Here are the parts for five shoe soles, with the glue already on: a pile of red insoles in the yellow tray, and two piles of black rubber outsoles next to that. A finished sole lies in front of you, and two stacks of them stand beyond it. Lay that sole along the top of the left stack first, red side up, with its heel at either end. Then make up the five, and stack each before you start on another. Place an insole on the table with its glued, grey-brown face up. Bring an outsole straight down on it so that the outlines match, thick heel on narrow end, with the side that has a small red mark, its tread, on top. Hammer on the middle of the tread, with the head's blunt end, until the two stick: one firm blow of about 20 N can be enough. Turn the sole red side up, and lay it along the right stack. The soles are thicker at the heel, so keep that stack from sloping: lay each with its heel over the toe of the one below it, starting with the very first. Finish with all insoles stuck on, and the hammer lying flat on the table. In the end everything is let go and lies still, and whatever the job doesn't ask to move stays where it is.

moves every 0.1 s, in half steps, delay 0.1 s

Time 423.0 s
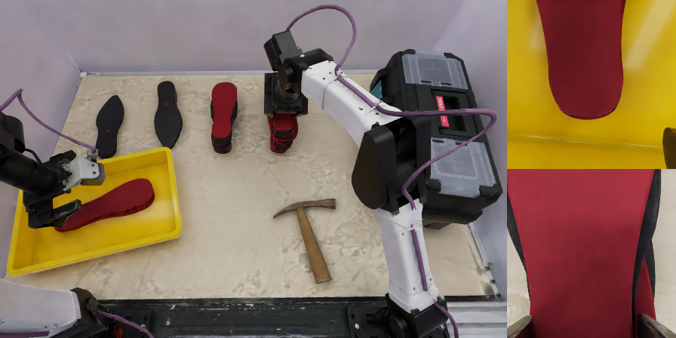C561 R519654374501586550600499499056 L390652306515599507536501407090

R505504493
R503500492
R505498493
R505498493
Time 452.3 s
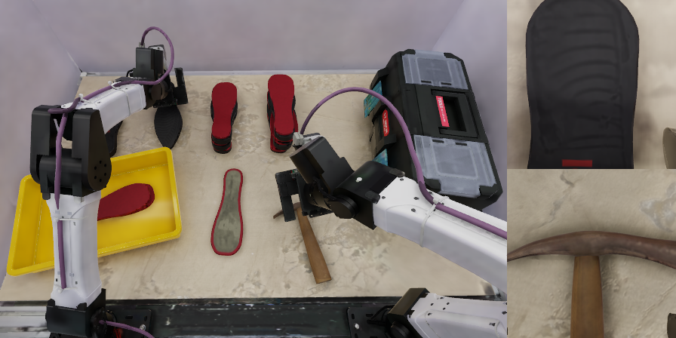C561 R529652306489588546597500524089 L431665400487568572598500518089

R499506502 L500494500
R500504500 L501496498
hold
hold
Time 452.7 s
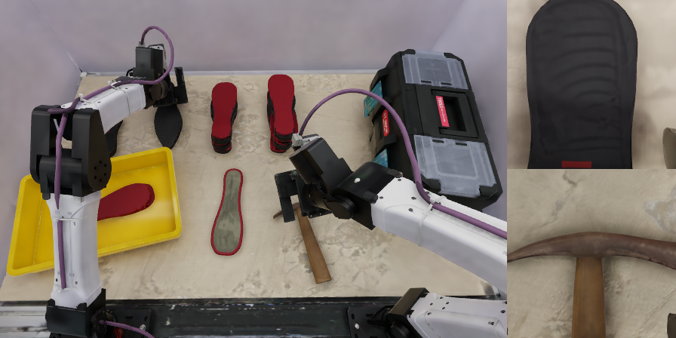C561 R528652307489588546597500524089 L431665401487568573598500518089

hold
hold
hold
L501504498
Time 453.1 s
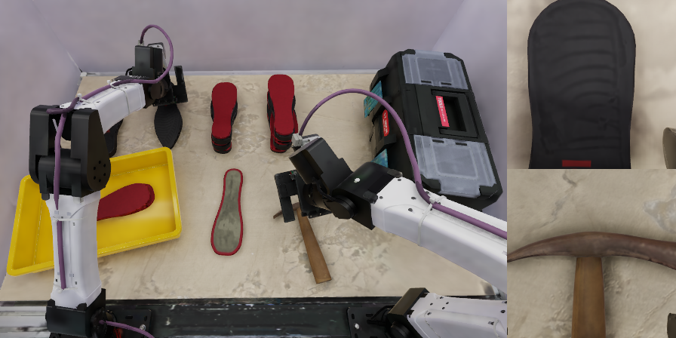C561 R528652307489588546597500524089 L431664401487567573598500518089

L501506498
L501508498
L501508498497500501460
L499506497497500501460
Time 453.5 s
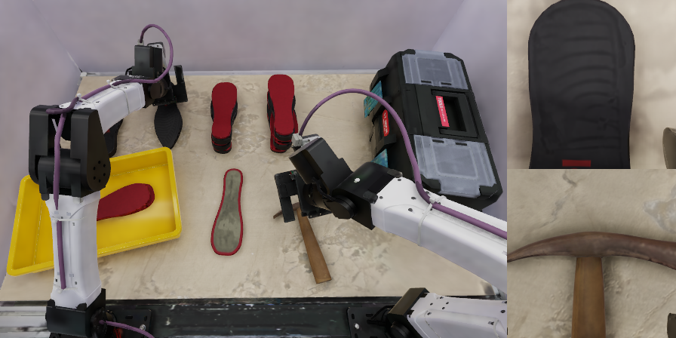C561 R528652307489588546597500524089 L431664401487567573598500518079

L499506497497500501460
L499506497497500501460
L499506497497500501460
L499506497497500501460
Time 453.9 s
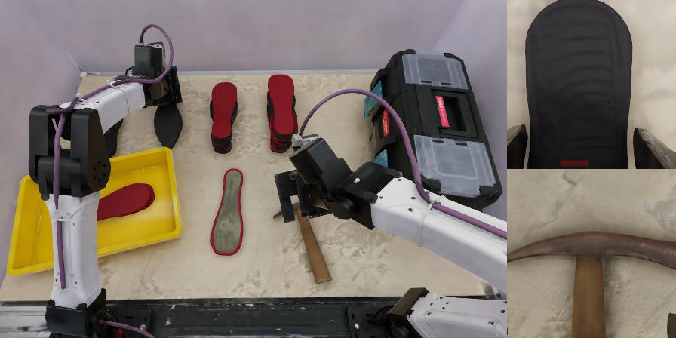C561 R528652306489588546597500524089 L431664401487567573598500518057

L497496501
L497486503
L496458511
L496430522
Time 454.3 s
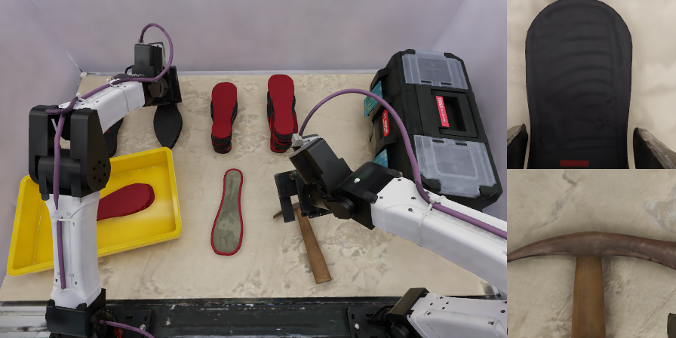C561 R528652306489588546597500524089 L431663400487569571598501518057

L499400527
L502390524
L513412492496504501490
L527440465489504500490
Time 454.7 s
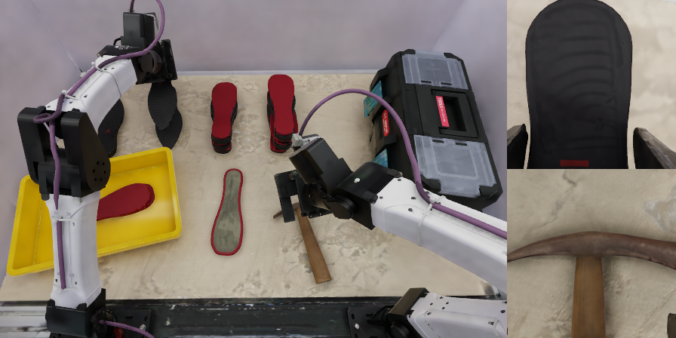C561 R528652306489588546597500524089 L432638406487562577598498518057

L541488434482506502490
L550486420485508501490
L561458418496508499490
L547444447505504498490
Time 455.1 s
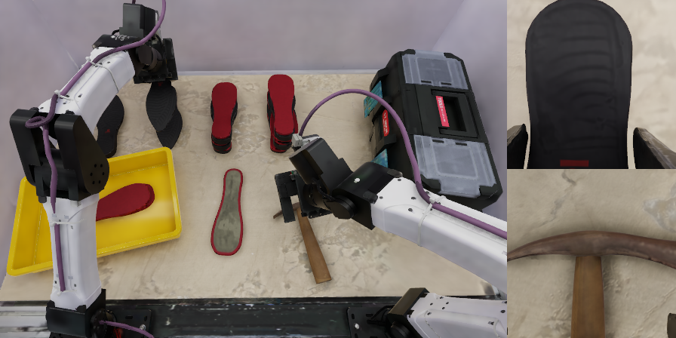C561 R528652306489588545597500524089 L436640395489572569599502514057

L542444454510502497490
L541462451507500498490
L545484433503500499490
L544484450
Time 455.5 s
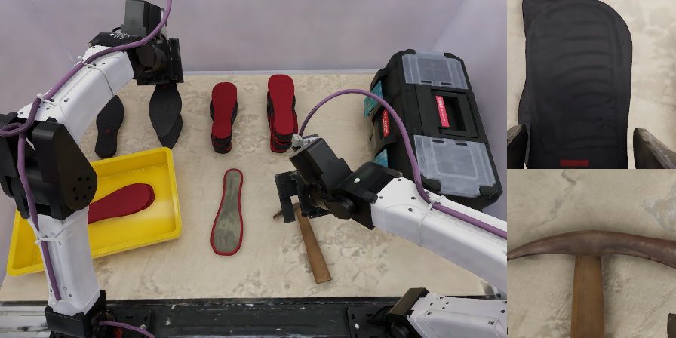C561 R528652306489588545597500524089 L442634385491572569599502511057

L549478452508502496490
L547474453510502495490
L548482439510500497490
L542482454510500497490
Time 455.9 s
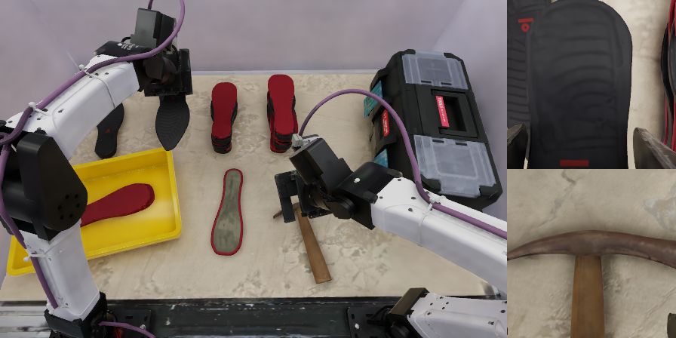C561 R528652306489588545597500524089 L451633373494573568600502507057

L548482456510500497490
L548488456510500495490
L549498441508500496490
L541500451506500496490
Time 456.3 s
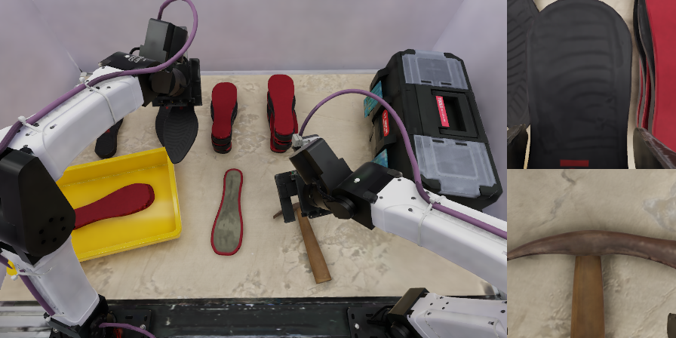C561 R528652306489588545597500524089 L457632365496573569600502504057

L545496452508500496490
L545500452508498496490
L548510439507498498490
L543508452506498496490
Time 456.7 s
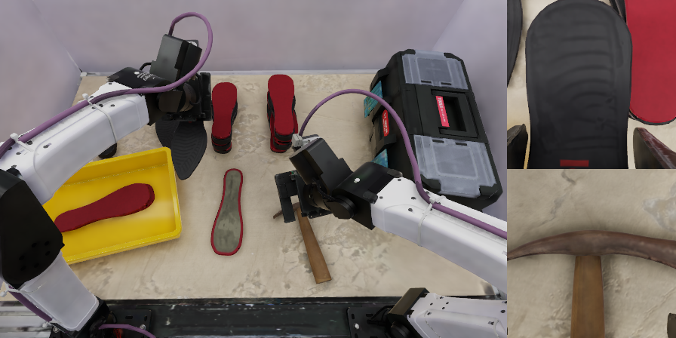C561 R528652306489588545597500524089 L464633356498573568600502501057

L542510454508498496490
L540514455508496496490
L544524442508498496490
L540520453506498496490
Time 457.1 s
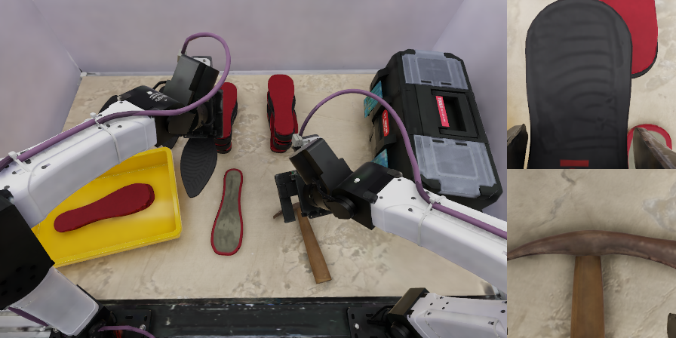C561 R528652306489588545597500524089 L470635346500573568600502499057

L542520455506498496490
L538522459508496496490
L543532445508496496490
L538530454505498498490
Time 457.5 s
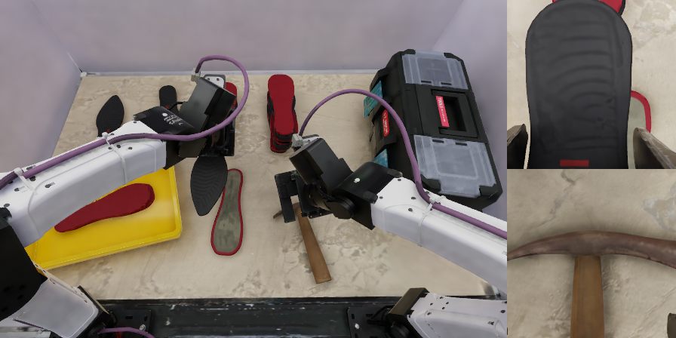C561 R528652306489588545597500524089 L477639337502573568600502496057

L536538460506496496490
L529542472506494494490
L526554469508494496490
L521544476506496496490
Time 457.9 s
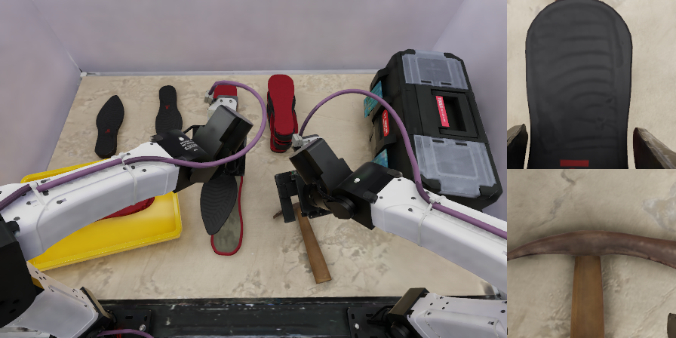C561 R528652306489588545597500524089 L481645329503574567600502494057

L520538486508496496490
L513536498508494496490
L510540502507494498490
L509542499504494499490
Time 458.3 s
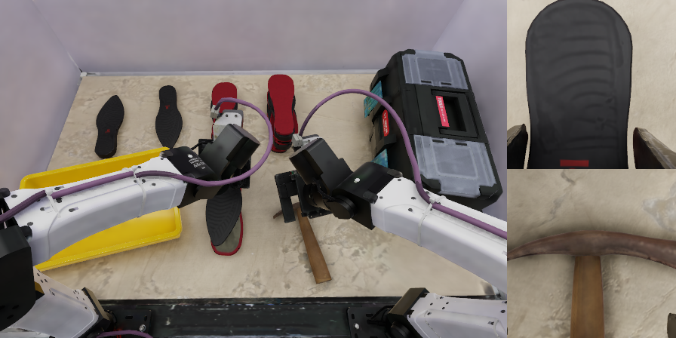C561 R528652306489588545597500524089 L484649327505573568600500494057

L507544498504496499490
L504544499
L503548499
L502546501
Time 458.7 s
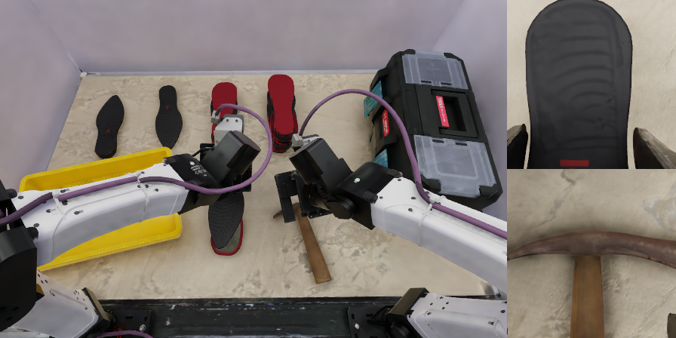C561 R528652306489588545597500524089 L485651326506572569600498494057

L501548503501496503490
L499550502501496504490
L499546502501496504490
L499540502501496504490
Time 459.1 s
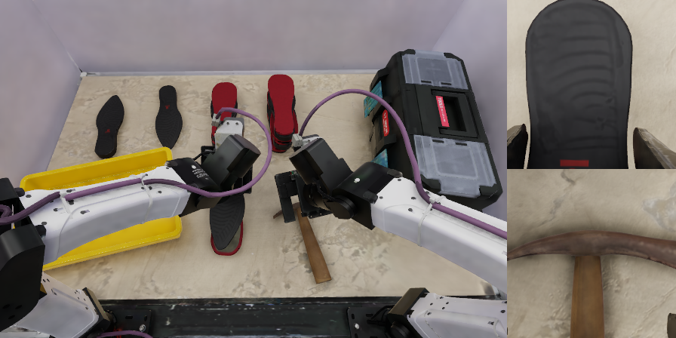C561 R528652306489588545597500524089 L485653326506572570600498493057

L497534501501496504490
L498532499501496504490
L496534499500496506490
L496534499500496506490
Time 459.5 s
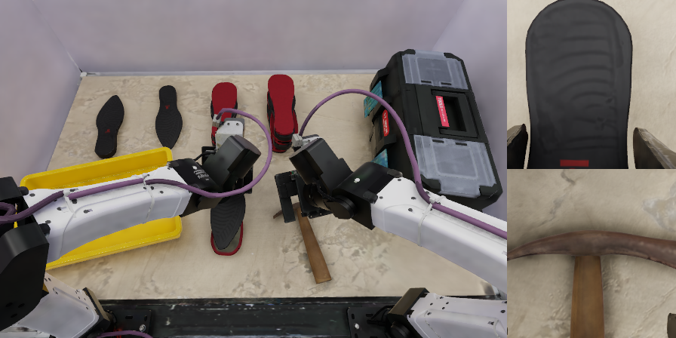C561 R528652306489588545597500524089 L485654327506571570600497494057

L496530499498496506490
L496520499
L499504502
L499496502
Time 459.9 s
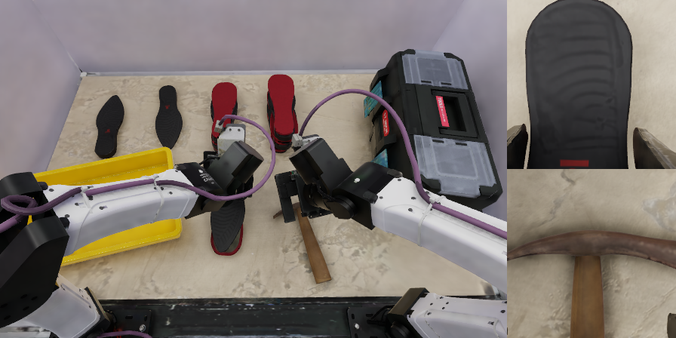C561 R528652306489588545597500524089 L485658326503572569600500495057

hold
hold
hold
R499510502500500500475 L500502500
